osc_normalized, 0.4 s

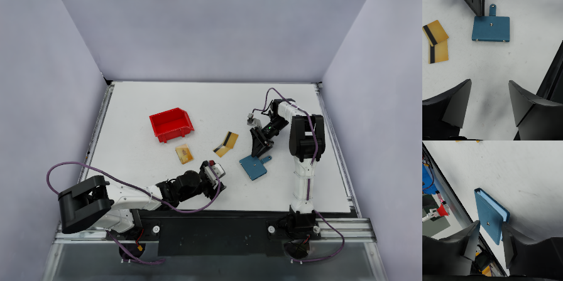R 313 -185 33, -37 67 -65, 31 -57 -76, 36. L 169 -24 93, 49 -79 -36, -85 -53 -1, 60. Camera -164 9 946, 51 0 -86, 0 -100 0

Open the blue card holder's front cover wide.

[-0.098, 0.193, 0.282, -0.004, -0.004, 0.002, 0.24, 0.000, 0.000, 0.000, 0.000, 0.000, 0.000, -0.27]
